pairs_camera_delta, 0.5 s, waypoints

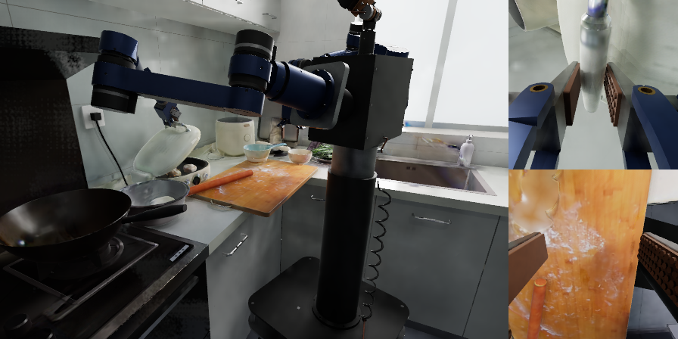R 174 -148 1375, 0 94 33, 86 17 -48, 71. L -356 -209 1267, -2 31 95, -37 88 -30, 20. Camera 490, 0 -95 -32

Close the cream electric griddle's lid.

R: grip=+1 | L: position x=+11 y=+14 z=+24 rotation rx=-5.7 ry=-1.0 rz=+3.6 grip=-4
